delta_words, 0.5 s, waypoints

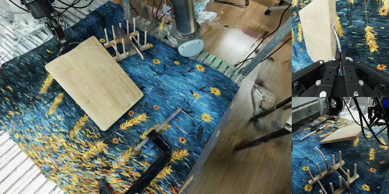R -303 472 496, 32 90 -30, -64 44 63, 6. Camera 655, 3 87 49, 100 -3 0

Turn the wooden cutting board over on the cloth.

R left 31 down 110 away 30 tipaway 16 tipleft 17 close 6
